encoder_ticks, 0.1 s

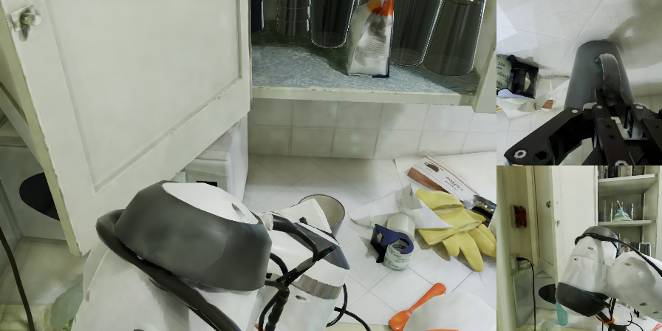R joints -108 -57 111 -156 2 192 83, 467 -190 91, 34 -71 -62, 90 43 0, 17. Camera -36 308 802, 64 -46 -61, -58 -81 0
822,1404,3313,270,2076,4235,2991,17

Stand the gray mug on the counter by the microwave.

825,1411,3312,267,2074,4232,2989,5
